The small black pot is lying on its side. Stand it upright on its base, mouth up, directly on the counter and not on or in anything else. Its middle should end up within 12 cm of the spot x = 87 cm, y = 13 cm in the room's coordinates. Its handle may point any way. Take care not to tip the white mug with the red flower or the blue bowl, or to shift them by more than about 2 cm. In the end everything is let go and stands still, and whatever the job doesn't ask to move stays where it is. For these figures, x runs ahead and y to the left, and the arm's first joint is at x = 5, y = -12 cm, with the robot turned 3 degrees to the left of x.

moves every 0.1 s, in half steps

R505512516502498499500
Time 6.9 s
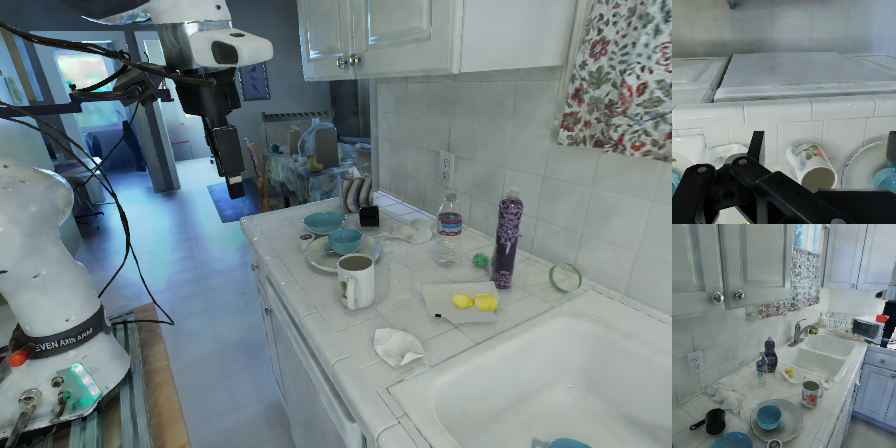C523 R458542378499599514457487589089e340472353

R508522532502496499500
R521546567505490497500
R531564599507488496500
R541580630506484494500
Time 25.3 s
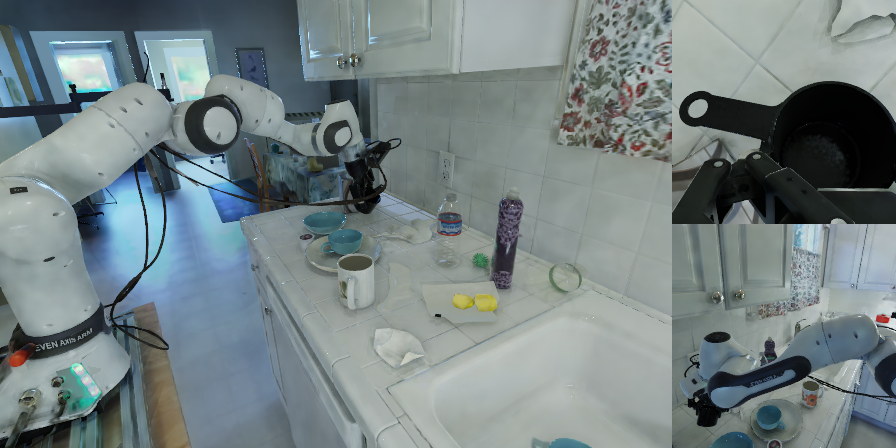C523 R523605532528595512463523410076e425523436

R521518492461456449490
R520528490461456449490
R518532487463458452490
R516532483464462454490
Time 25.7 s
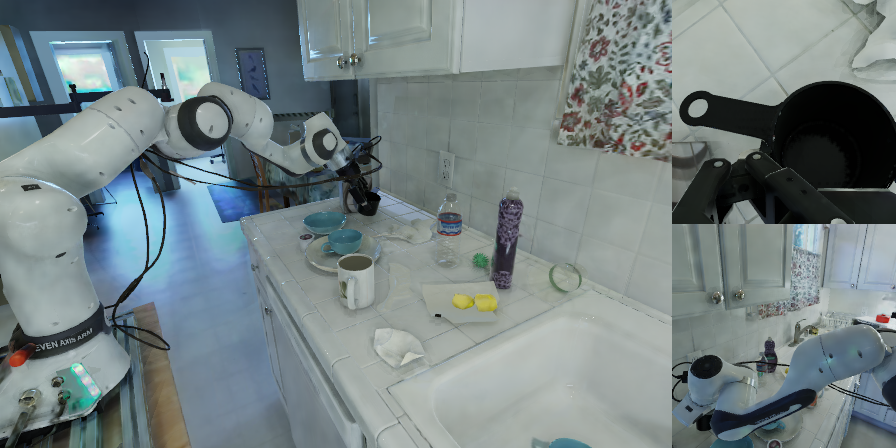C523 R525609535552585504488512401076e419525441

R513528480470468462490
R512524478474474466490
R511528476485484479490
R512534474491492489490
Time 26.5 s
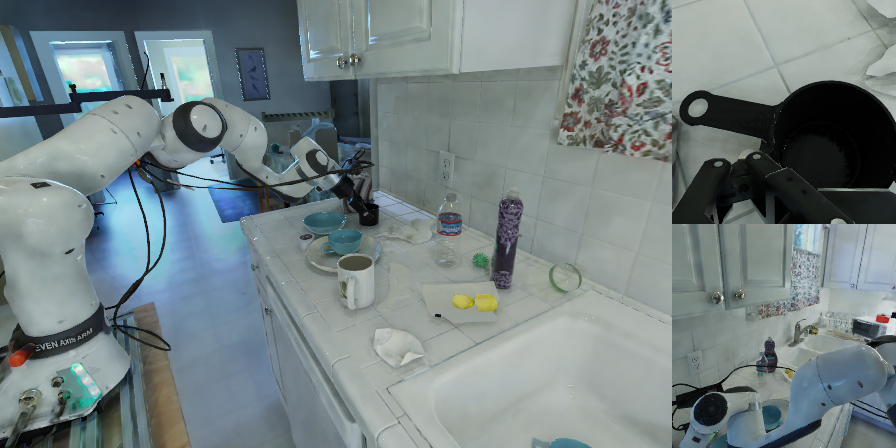C523 R525617534565576502504499400076e414529445

R512520481
R512518481
R512518481
R512518481
R512518481
R512518481
R510518482
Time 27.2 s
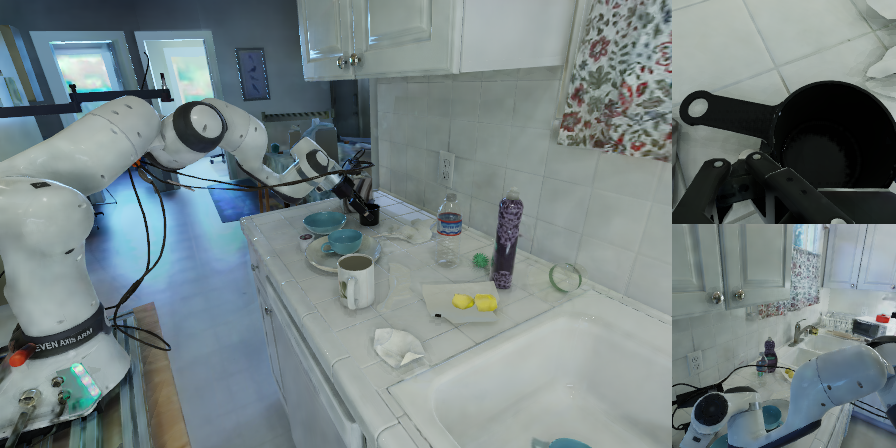C523 R525617534566575503504499400076e414529445

R509518480
R507518481
R504512491
R497506499500500500490
R499504498500500500514
R499502498500500500513
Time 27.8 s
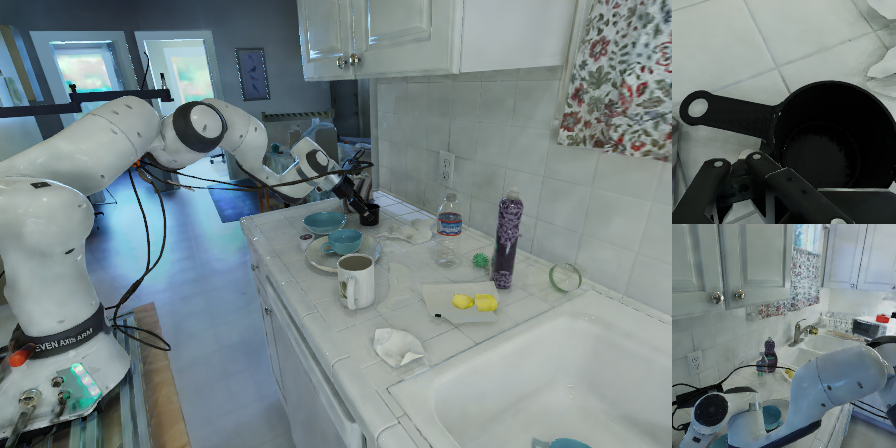C523 R525617535566575503505499400079e414529445

R499502498500500500513
R502498496500500500507
R494482494
R485466495
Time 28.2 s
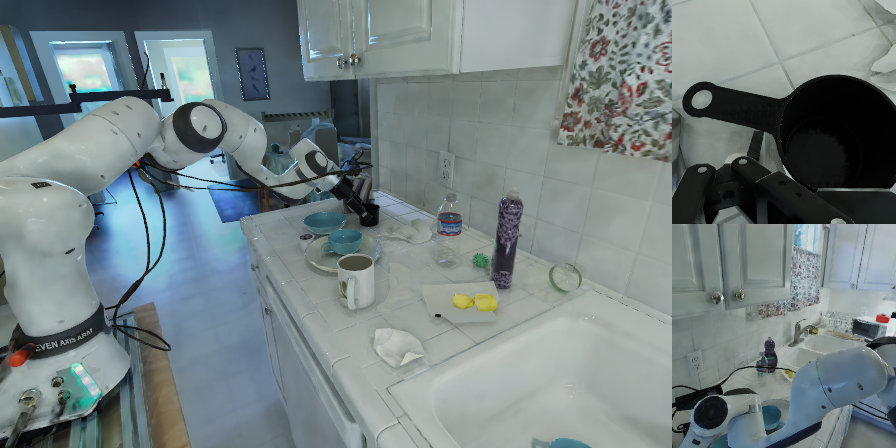C523 R524618535566575503505499400089e414529445

R466440491
R448416485
R437398478
R430388471500504504500
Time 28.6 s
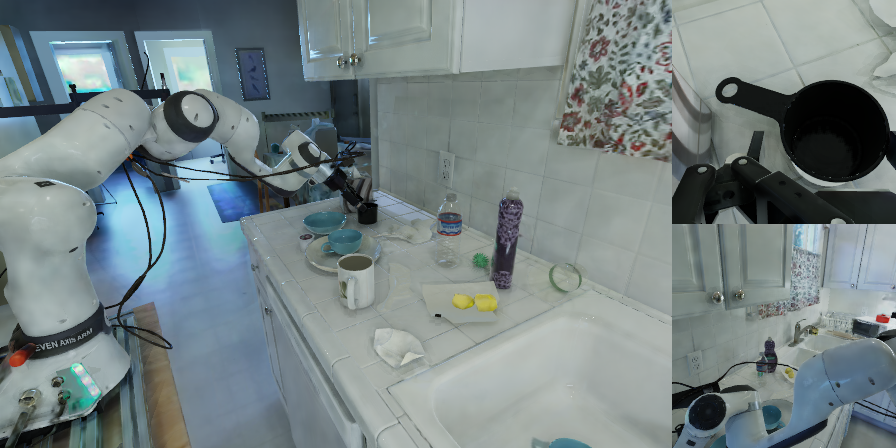C523 R519609539568573505507500400089e410522445

R434392461499506506500
R438402454497506507500
R455434450495506508500
R469464451495506508500
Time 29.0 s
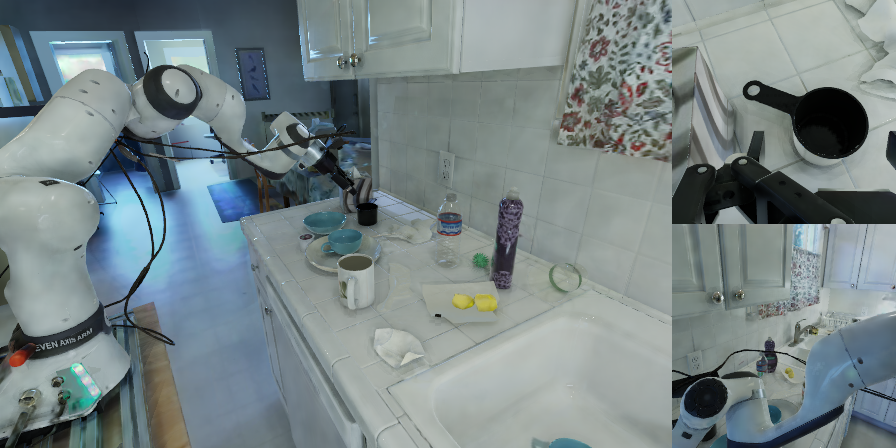C523 R512595539568573506507502400089e404511444

R480486453494506506500
R487496456494506506500
R488496462496504505500
R489492467496504505500
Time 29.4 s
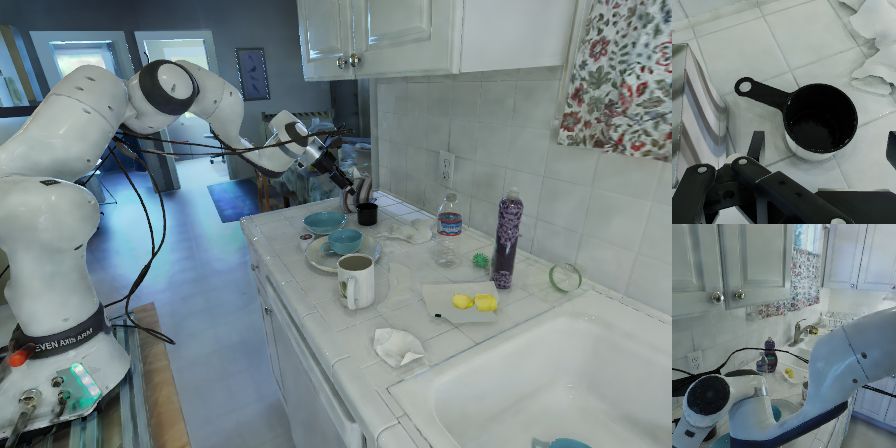C523 R511595537567574505506501400089e403508443

R489490471498504504500
R490494476
R492500484
R496504490
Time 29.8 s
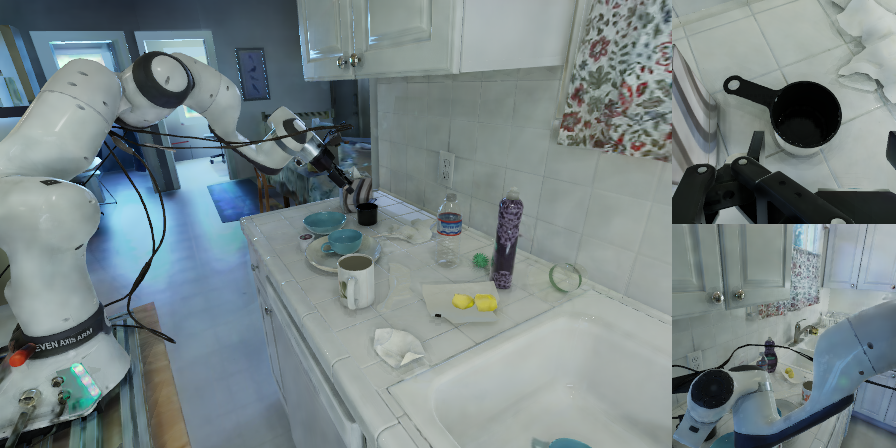C523 R510593534566575503505500400089e402505441

R501506497
R504506502
R505502504
R504500507
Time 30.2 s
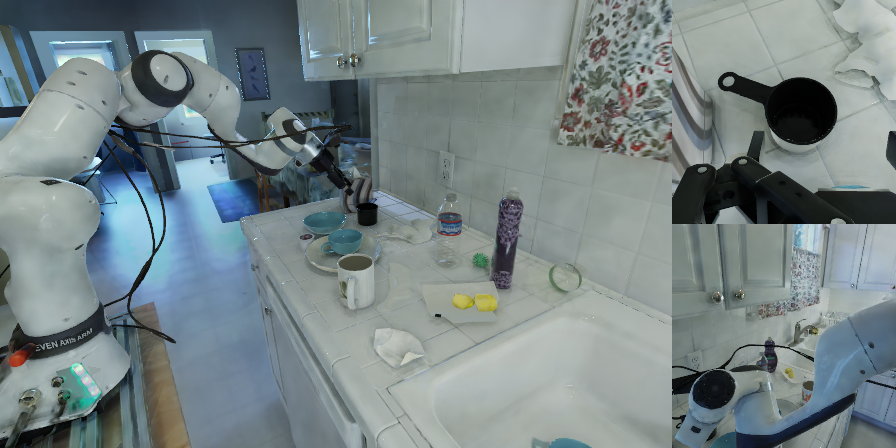C523 R510594533566576502504500400089e402504441

R504500507
R504500507
R504500507
R504500507
R504500507
R504500507
R504500507
R505502504
R505504504
R504504502
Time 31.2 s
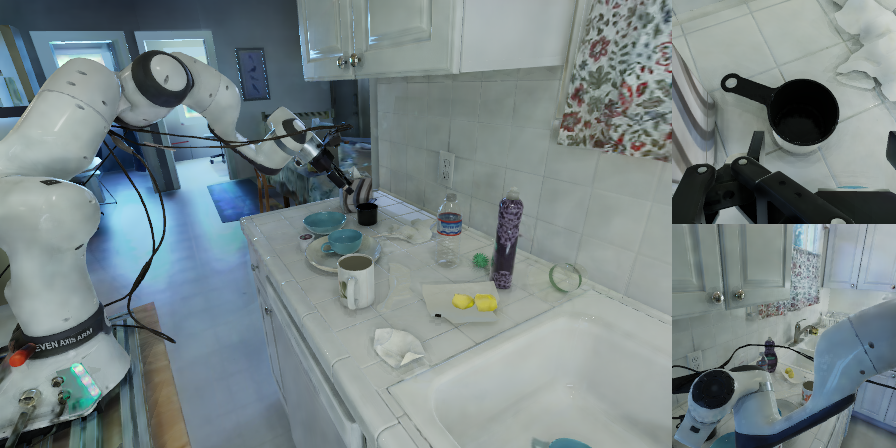C523 R510594534566575503504500400089e402505441

R504504502
R504502502
R504500500
hold
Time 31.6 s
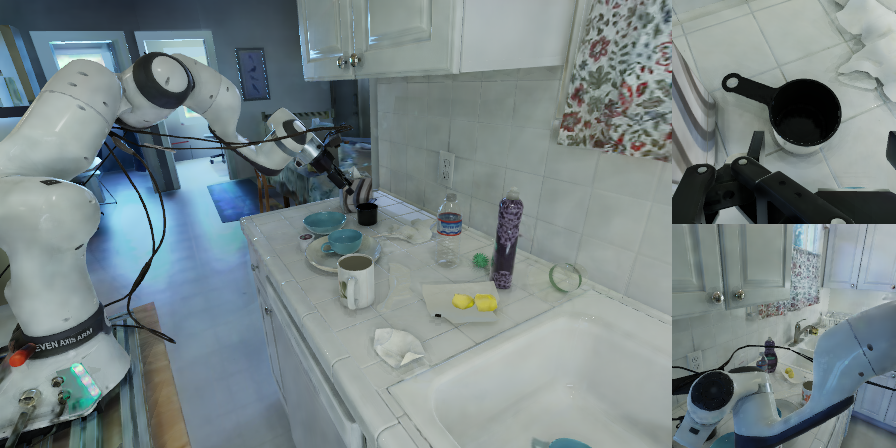C523 R510594534566575503505500400089e402505442

hold
hold
hold
hold
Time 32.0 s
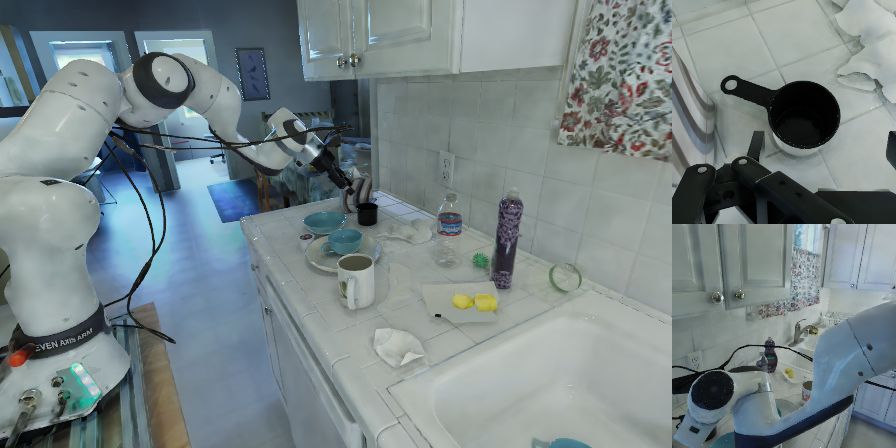C523 R510594534566575503504500400089e402505442

hold
hold
hold
hold
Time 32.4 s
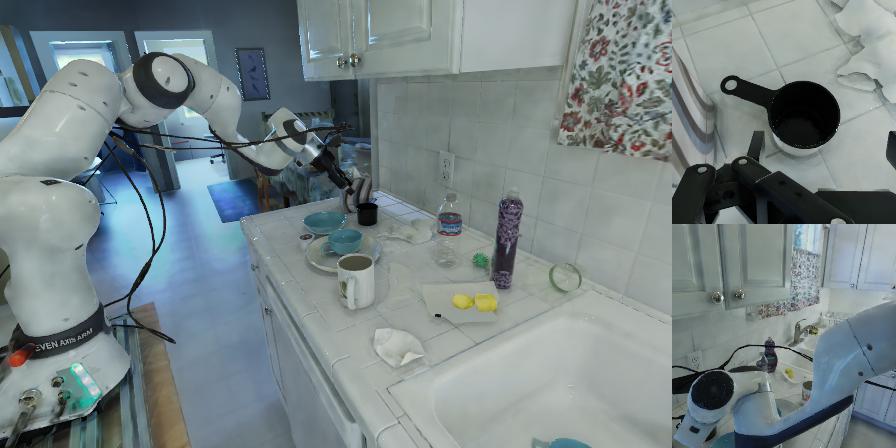C523 R510594534566575503504500400089e402505442

hold
hold
hold
hold
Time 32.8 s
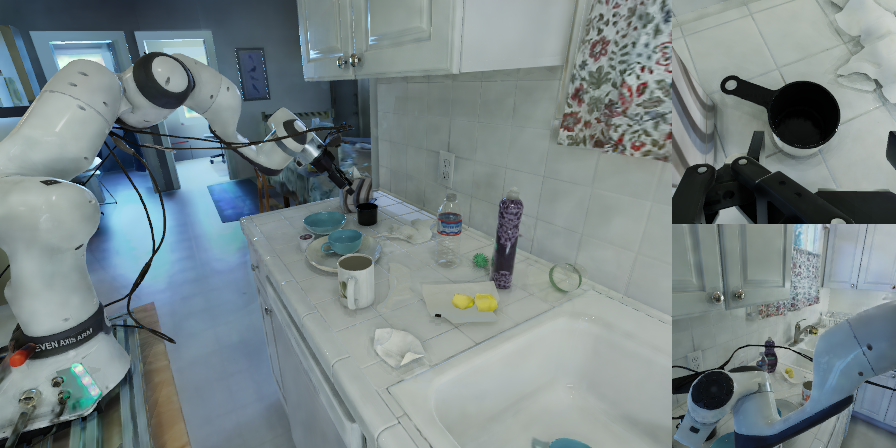C523 R510594534566575503504500400089e402505442

hold
hold
hold
hold
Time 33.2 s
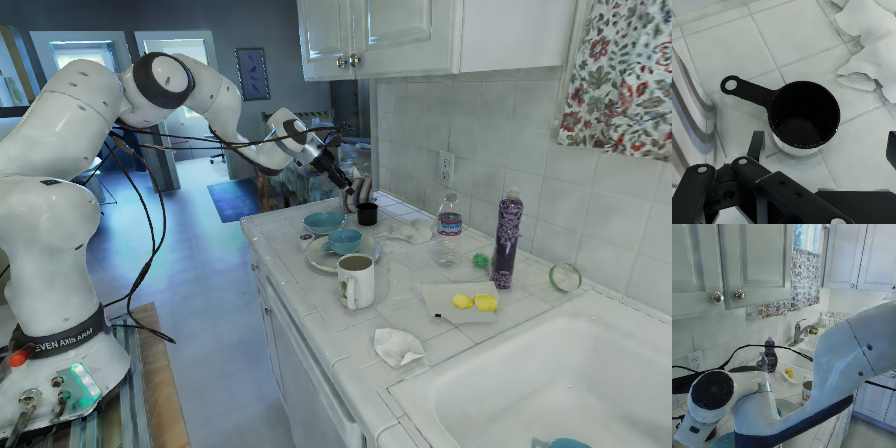C523 R510594534566575503504500400089e402505442

done
